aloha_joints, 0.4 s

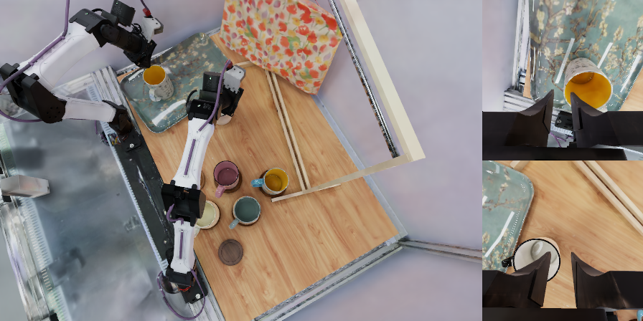R joints 52 142 139 -44 17 14, 412 149 133, 63 33 -71, 50 -86 4, 35. L joints 32 67 59 -56 3 17, 206 434 157, 40 17 -90, 26 -96 -7, 30. Camera 253 -221 931, 11 20 -97, 89 -46 0
[0.563, 1.168, 1.031, -0.982, 0.060, 0.300, 0.34, 0.901, 2.480, 2.428, -0.774, 0.296, 0.243, 0.39]

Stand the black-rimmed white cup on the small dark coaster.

[0.563, 1.169, 1.031, -0.982, 0.060, 0.300, 0.34, 0.901, 2.481, 2.331, -0.646, 0.297, 0.241, 0.38]
